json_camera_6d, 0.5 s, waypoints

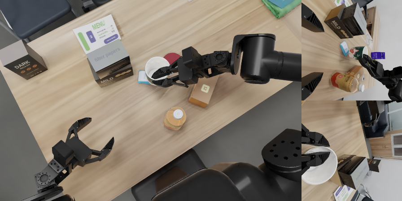R 20 -74 754, -84 19 50, -8 -97 22, 13. L -154 86 721, 57 -58 58, 77 62 -13, 94. Camera 874, 0 -22 -97
{"right": {"position": [0.020, -0.074, 0.754], "rotation": [-0.530, -0.148, -0.835, -0.082, -0.971, 0.225], "gripper": 0.013}, "left": {"position": [-0.154, 0.086, 0.721], "rotation": [0.280, -0.524, -0.805, 0.773, 0.620, -0.135], "gripper": 0.094}}

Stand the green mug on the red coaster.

{"right": {"position": [0.043, -0.126, 0.772], "rotation": [-0.481, -0.418, -0.771, 0.442, -0.875, 0.198], "gripper": 0.000}, "left": {"position": [-0.021, 0.089, 0.756], "rotation": [0.324, -0.397, -0.859, 0.512, 0.837, -0.194], "gripper": 0.094}}
